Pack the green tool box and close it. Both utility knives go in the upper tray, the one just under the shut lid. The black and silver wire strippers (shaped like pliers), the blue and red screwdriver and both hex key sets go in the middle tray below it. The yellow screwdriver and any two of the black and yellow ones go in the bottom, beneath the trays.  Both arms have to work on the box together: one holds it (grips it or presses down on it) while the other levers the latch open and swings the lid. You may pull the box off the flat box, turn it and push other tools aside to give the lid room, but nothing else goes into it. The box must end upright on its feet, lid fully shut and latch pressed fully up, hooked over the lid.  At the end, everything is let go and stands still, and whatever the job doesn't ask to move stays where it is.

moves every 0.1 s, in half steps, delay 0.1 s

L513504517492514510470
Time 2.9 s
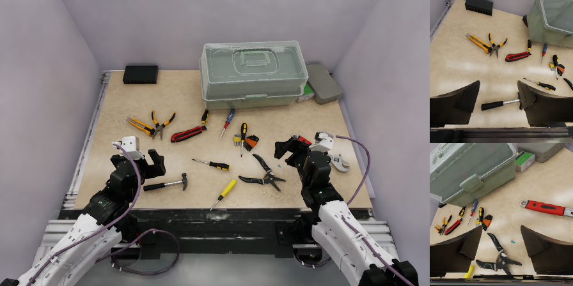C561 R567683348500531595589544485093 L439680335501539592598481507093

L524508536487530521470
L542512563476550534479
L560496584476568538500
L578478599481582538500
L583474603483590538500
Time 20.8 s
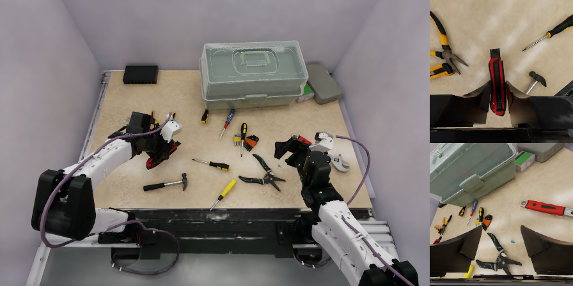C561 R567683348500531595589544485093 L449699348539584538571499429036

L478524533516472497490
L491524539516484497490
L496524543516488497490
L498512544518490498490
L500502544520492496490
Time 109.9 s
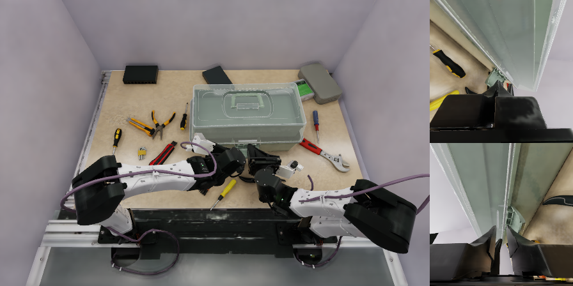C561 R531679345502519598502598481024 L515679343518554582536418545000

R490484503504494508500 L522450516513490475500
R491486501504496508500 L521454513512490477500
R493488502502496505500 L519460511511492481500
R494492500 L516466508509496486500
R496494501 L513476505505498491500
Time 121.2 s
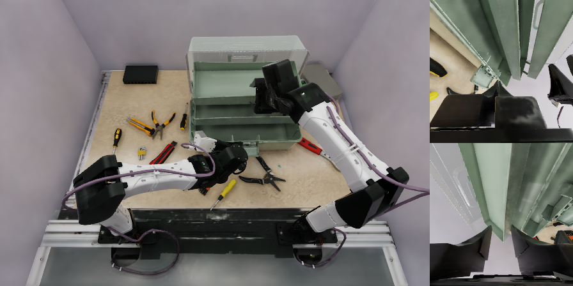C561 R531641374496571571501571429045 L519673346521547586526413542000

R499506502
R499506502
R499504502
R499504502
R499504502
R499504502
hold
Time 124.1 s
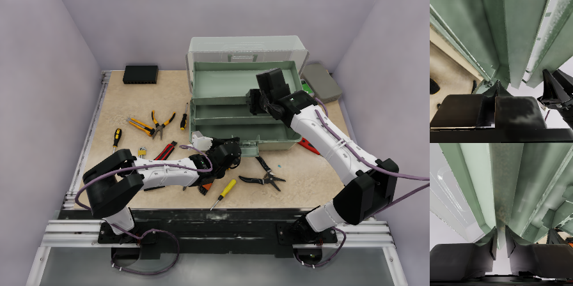C561 R529651377496571571501571429017 L517681354520544588515410541000

R505496523 L498542493496504507500
R503488546496500499490 L498528495496504505500
R503484566498496495490 L496528494495504509500
R502482581499494491490 L494528494495504509500
R502490581500490487490 L494526494495504509500
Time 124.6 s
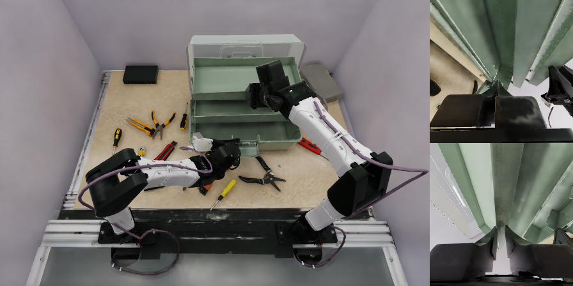C561 R529649383496572569502570428016 L517682354521543588514410541000

R500496578501488485490 L494526494495504509500
R502502575501494492490 L494526494494502511500
R501508570498502499490 L494526494494502511500
R501514566 L494524494494502511500
R501518566 L494524494494502511500
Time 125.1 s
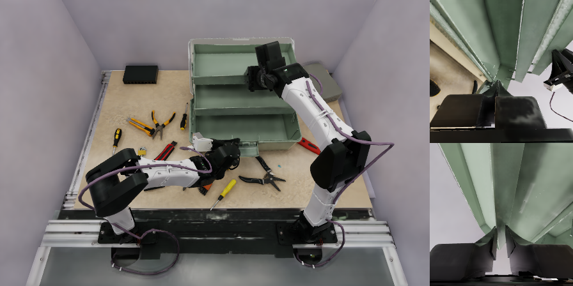C561 R528649401496571570502570429017 L517682354522543588513410541000

R500518555 L494524494494502511500
R501518545 L493524496494502511500
R504510520 L493522496495502509500
R505504504 L493522496495502509500
R504504501 L494522494495502509500
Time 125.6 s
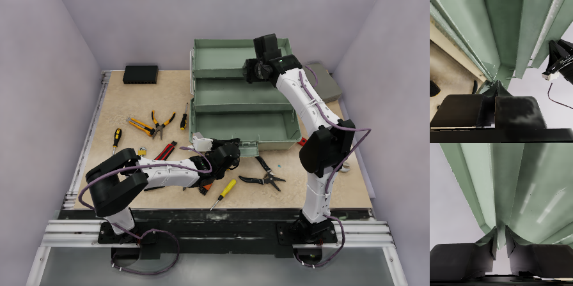C561 R528651410497571570502570429017 L517682354522543588514410541000

R502504501 L494522494495502509500
R502504501496500499531 L494524494494502511500
R503504499498500499531 L494524494494502511500
R503504499498500499528 L494524494494502511500
R503496497 L494522494495502509500
R501492496 L494522494495502509500
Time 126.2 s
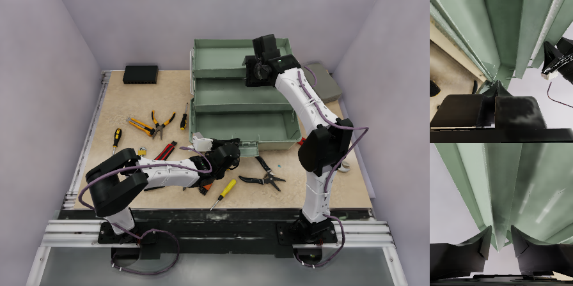C561 R528653410497572569502569428045 L517682354522543588514410541000

R501490496 L494522494495502509500
R501490498 L494524494494502511500
R501488498 L494524494494502511500
R501490498 L494524494494502511500
R500490500 L494522494495502509500
R500490500 L494522494495502509500
R500490500 L494522494495502509500
R500490500 L494522494495502509500
R500490500 L494524494494502511500
R500490500 L494524494494502511500
R500490500 L494524494494502511500
R500490500 L494522494495502509500
R501492498 L494522494495502509500
R501494498 L494522494495502509500
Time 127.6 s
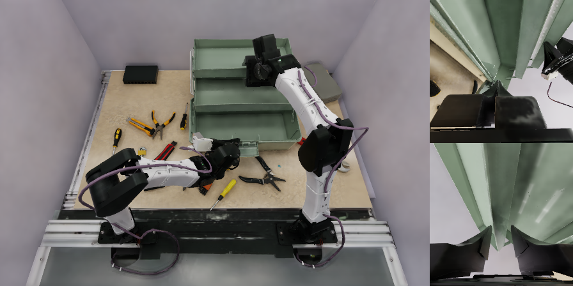C561 R528653410497572569502569428045 L517682354522543588514410541000

R501494498 L494524494494502511500
R501494498 L494524494494502511500
R501496498 L494524494494502511500
R501496498 L494522494495502509500
R503496499 L494522494495502509500
L494522494495502509500
L494524494494502511500
R500506500 L494524494494502511500
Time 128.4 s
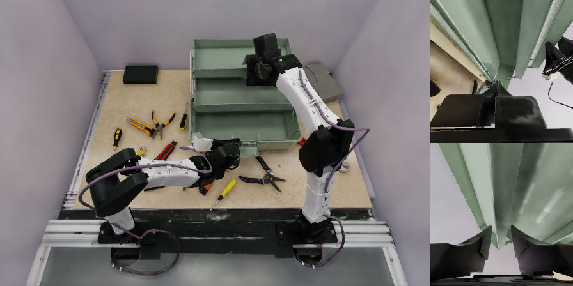C561 R528652410497572569502570428045 L517682354522543588514410541000

R500506500 L494524494494502511500
R502506501 L494522494495502509500
R500506500 L494522494495502509500
R500506500 L494522494495502509500
R500506500 L494524494494502511500
R501484492500496494500 L494496492494502511500
R501462484499490489500 L494470492495502509500
R510446463498482480500 L489446475496502511500
R518434449500476475500 L485426459498504512500
R545466412496462463500 L457420447499510521540
R569486380495452454500 L440412448502518524540
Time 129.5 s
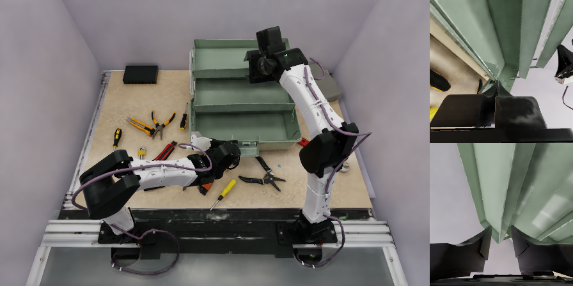C561 R529644406496571570512570430045 L514682351519550585524414545004

R589500359495444447500 L403404486500530536540
R593502359497438446500 L375410520498540548510
R578506377499438449500 L358424550494548561506
R567520392495440452500 L358436555491556569500
R548528417493450459500 L381434552492568565500
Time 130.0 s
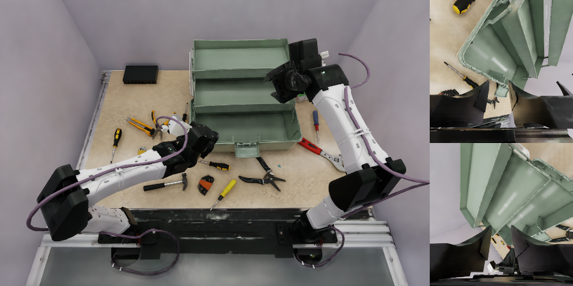C561 R547640379496572569550561439045 L491674352515562577557431545047

R538534433491458465500 L392428556495574558500
R520530460491470476500 L399440573499582551500
R509528480491480484500 L405458590501590547500
R502524494492488491500 L438504601505580535500
R499524497491494495500 L467538607509568524500
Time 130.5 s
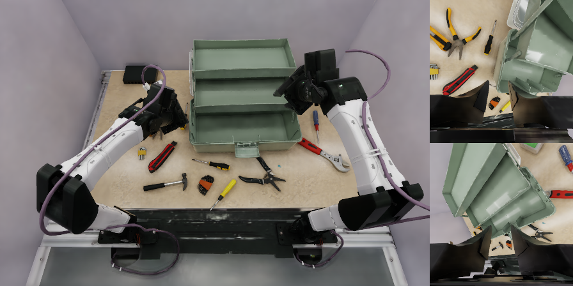C561 R553641369494573568570552451045 L464672367515578560590464524047

R500522500492496497500 L503554596516552510500
R500522500492498497500 L526544604525538500500
R500522500492498497500 L532510604536524493500
R499518502494500498500 L526490604539514490500
R499516502 L521464586537506490500
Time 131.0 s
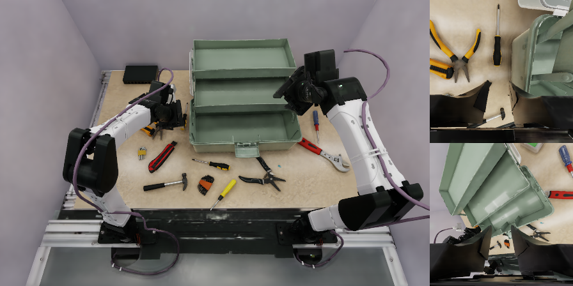C561 R553642368493574567572550452045 L460694377522586546597475500047

R499512504 L518450570533502490500
R499508504 L516438558531500490500
R499502504 L515436554529498491500
L514438551529498491500
L515438549527496490500
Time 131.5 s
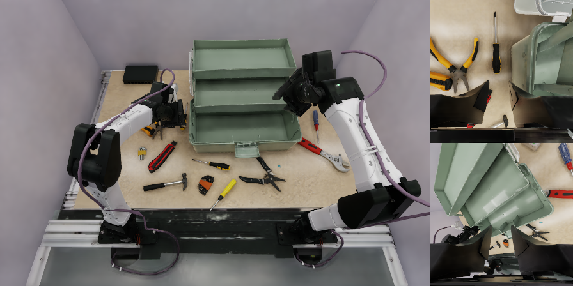C561 R553644369494576565572549450045 L461696381524584549597474496047

L513440547527496490500
L512444540522496493500
L509454529517496493500
L505466516510496495500
R501496503 L501480504505496498500
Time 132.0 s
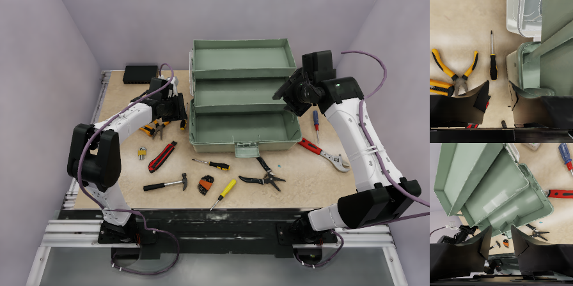C561 R553644369494576565572548450045 L463691387527578557596472494047

L501492498
hold
L497506497
L497506497
L498506495
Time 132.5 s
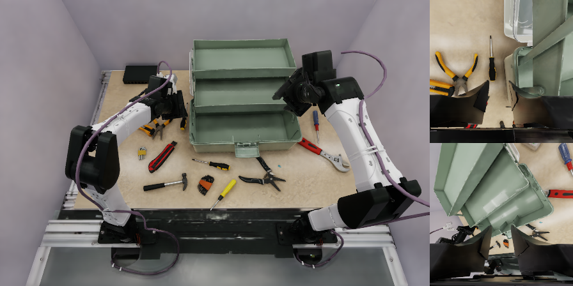C561 R553644369494576565572548450045 L463688387527576559595471494047

L499506496
L499506496
L499506496
L499506496
L499506496
L499504496
L499504496
L501504496
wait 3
L501526503
L504552508
L507572511
L509594511
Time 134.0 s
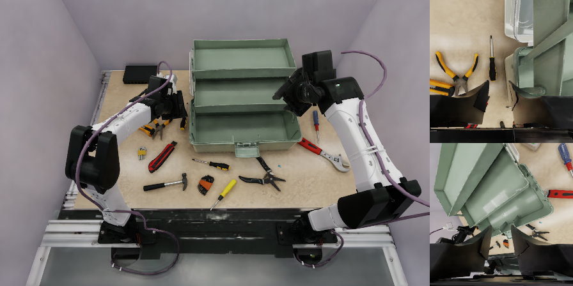C561 R553644369494576565572548450045 L463690388527576560595471494047

L508592509
L506574508
L508554509
L508546509
L506550506
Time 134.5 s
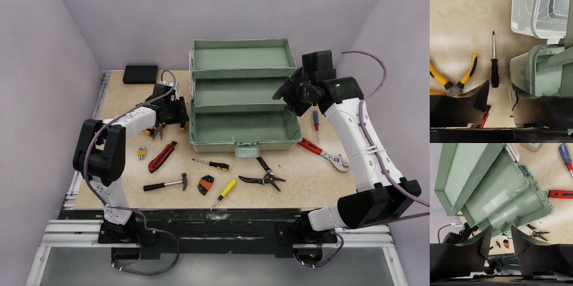C561 R553644369494576565572549450045 L463699389526577559596471495047

L506558502
L505552498
L504542495
L504534495
L504530495
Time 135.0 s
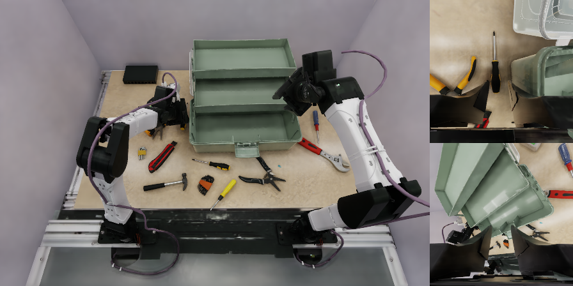C561 R553644369494576565572549451045 L463703391526576559596471495047

L504530493
L503532492
L503530491496500501460
L503520492496500499460
L503508497498500499465
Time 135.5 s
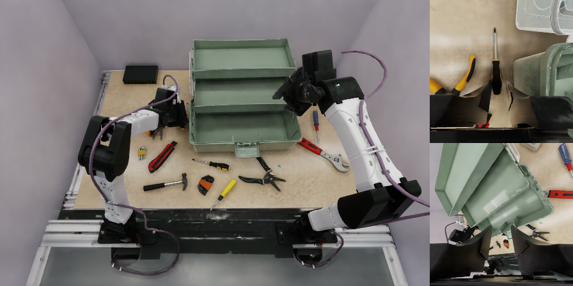C561 R553644369494576565572549451045 L464706390526577559596471495031

L501504498500500500473
L501504498498500499473
L501504498498500499473
L499504496
L499504496
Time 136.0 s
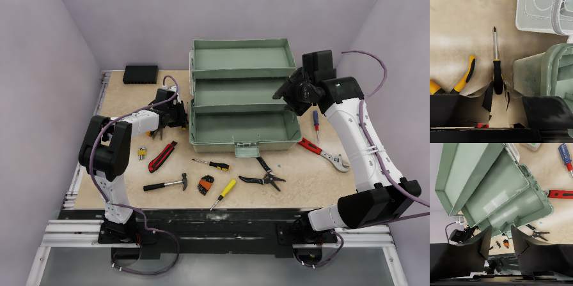C561 R553644369494576565572549451045 L464706390526576559596471495027

L499504496
L499504496
L499504496
L499504496
L499504496
L499504496
L499504497
L499504497
L499504497
L499504497
L499502497
L501502498
L501502498
L501502498
L501502498
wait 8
L497472490
L494440485
L487402464499502502490
L480364449503504503490
L475322437512508502490
L474296434519510500490
L474292428523514501490
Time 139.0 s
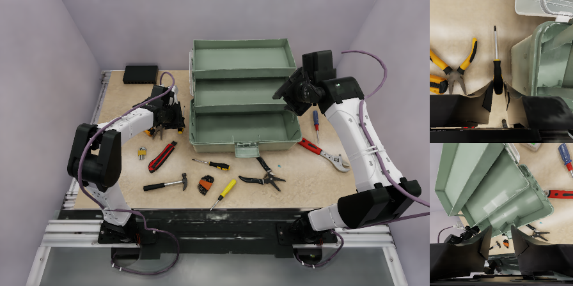C561 R553644369494576565572549451045 L461692378526582552596472496027

L472302421520516505490
L480314417520526509490
L484324412519534513490
L500362420521556520490
L517396427523576525490
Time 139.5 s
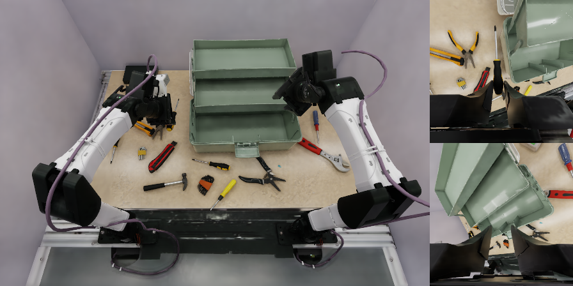C561 R553644369494576565572549451045 L458665364529581551596475485027

L542444453524592527490
L560474474526598528490
L577490503532602524490
L586502526538604519490
L596510546542604512490
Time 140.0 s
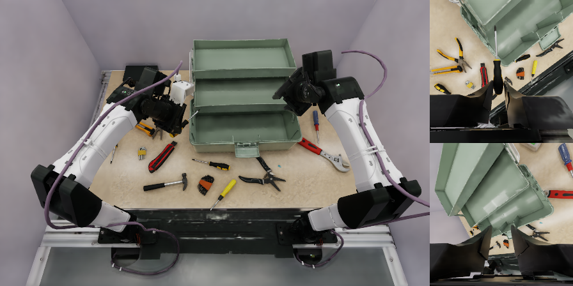C561 R553644369494576565572549451045 L468663354540585533577489437027

L606510560546604507490
L611504570548600502490
L614500575547596497490
L597486569544580494490
L583478560541568491490
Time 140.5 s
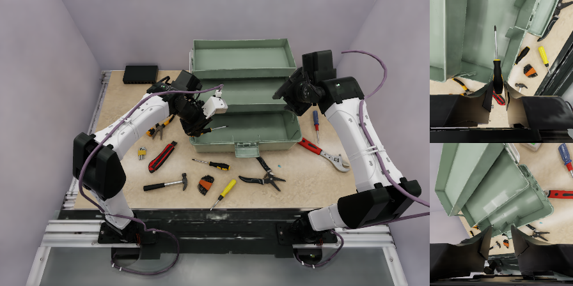C561 R553644369494576565572549451045 L486675360546588513530499404027

L555464544536546489490
L535454533530530487490
L521450524525516488490
L519448524524510487490
L517448523522508486490
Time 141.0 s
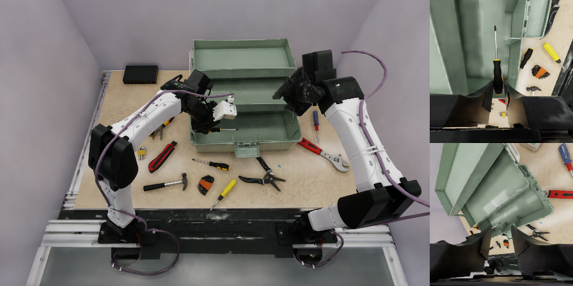C561 R553644369494576565572549451045 L493678364548587509508505401027

L517448523521508488490
L517450523521506488490
L514454520518504489490
L509468510513502492490
L503476503508500494490
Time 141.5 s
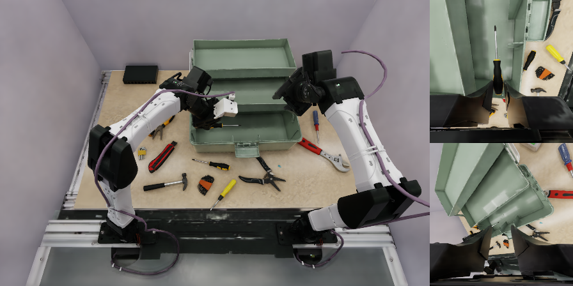C561 R553644369494576565572549451045 L495674366552585513505512401027

L503488499
L499500497
L499510497
L498514495495498502490
L497514497495498502490
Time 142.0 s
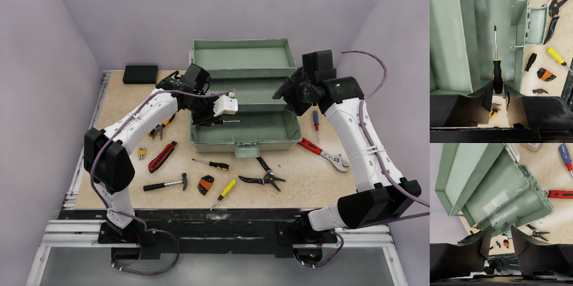C561 R553644369494576565572549451045 L495670367554582517505516402027

L497512497495498502490
L497512497
L497512497
L497512497
L497512497
L497512497
L497512497
L497512497
L497510497
L497510497
L498508499
L498504499
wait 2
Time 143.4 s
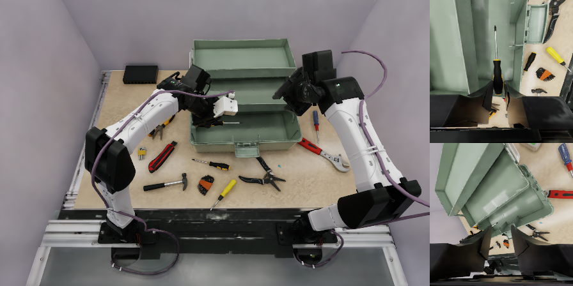C561 R553644369494575565572549451045 L495672366553583515506515401027

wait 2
L506516502
L511534504
L514554507
L520560515
L526562522505502498490
L527560526508502496490
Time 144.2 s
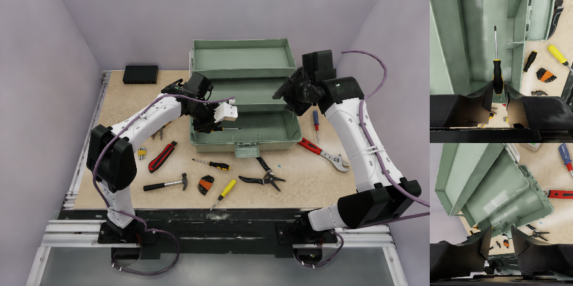C561 R553644369494575565572549451045 L495682366552585512506511401027

L526558528508502494490
L527558526508500494490
L526556528510500495490
L529556527510500495490
L527552526510500495490
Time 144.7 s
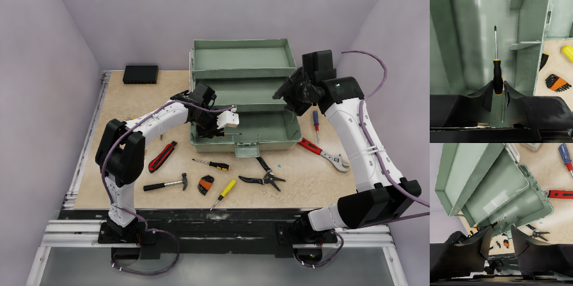C561 R553644369494575565572549451045 L498694368552585512505510401027

L525548526510500495490
L521538524510500495490
L517530523510500497490
L517514519508500496490
L514504515508500496490
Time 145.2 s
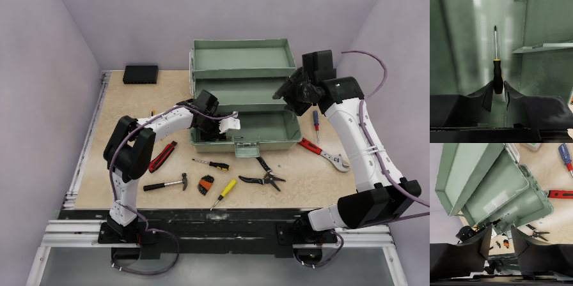C561 R553644369494575565572549451045 L500704369552584512505511401027

L511496512508500496490
L509496510507500498490
L508496509507500498490
L508496507
L506498506
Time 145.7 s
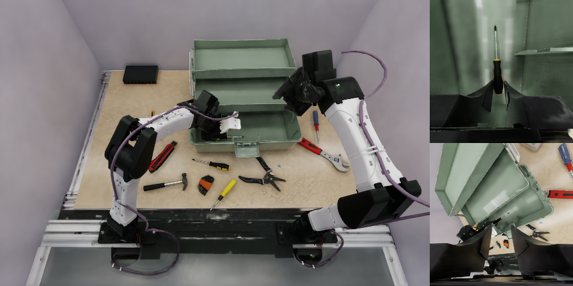C561 R553644369494575565572549451045 L501704370553584513505512401027

L502498505
L500498506
L498498506
L499498504
hold
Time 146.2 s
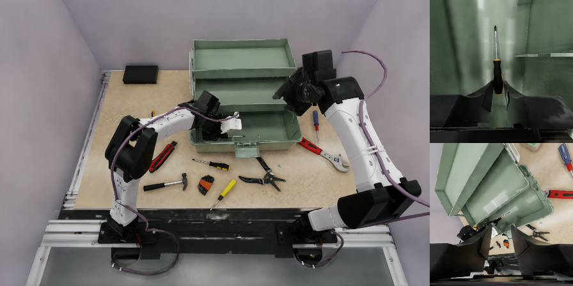C561 R553644369494575565572549451045 L502704371554583515505514401027

hold
hold
R479522474490500499500 L500498500500500500514
R461542448482500498500 L500498500500500500511
R437576413468502495500 L495474496498500499511
R417604378456502493500 L490448492
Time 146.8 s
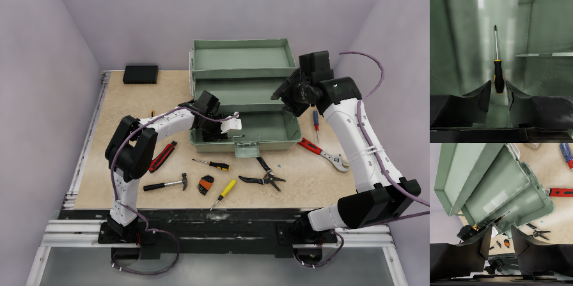C561 R550645367494577564572548449045 L502704371553583515505515401038

R417616361450506491500 L486422487
R422614357451510489500 L484394486
R430612360460514482500 L483362488504502495500
R432612360469514474500 L478346484506502496500
R433616363478514467500 L474346476
